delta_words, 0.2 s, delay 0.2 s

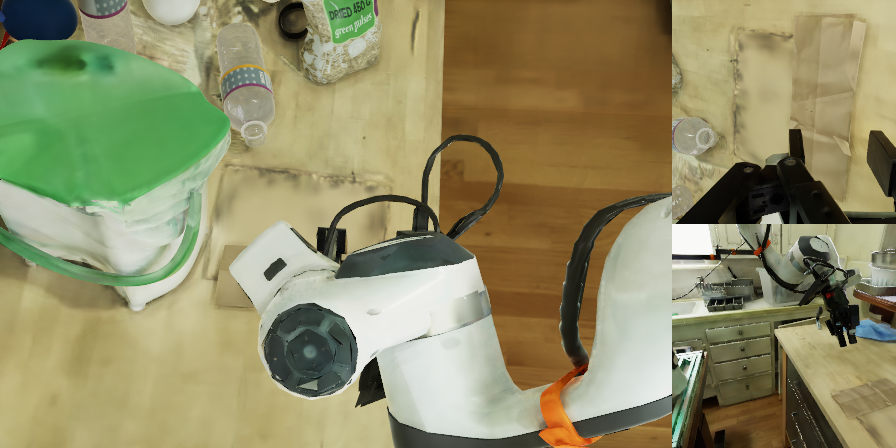R -1 1006 657, 5 76 65, -4 65 -76, 44. Camera 1139, 0 81 59, 100 0 0

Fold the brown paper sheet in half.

R right 1 up 1 tipaway 0 close 1
